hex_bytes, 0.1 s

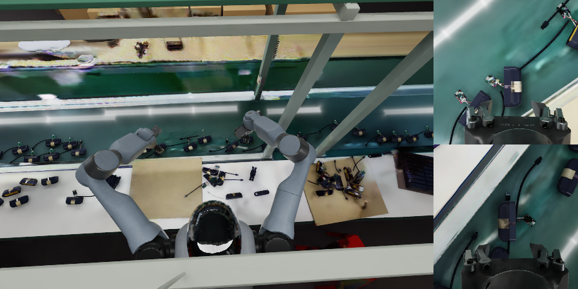R 154 1222 656, -13 98 16, -66 -21 72, 68. L -372 1230 589, -8 96 25, 82 21 -54, 67. Camera 1296, 1 89 45, 100 -1 0

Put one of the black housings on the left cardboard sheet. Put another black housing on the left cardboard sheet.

8588058D080380C7F859A83F7F28C08057FB80B59D
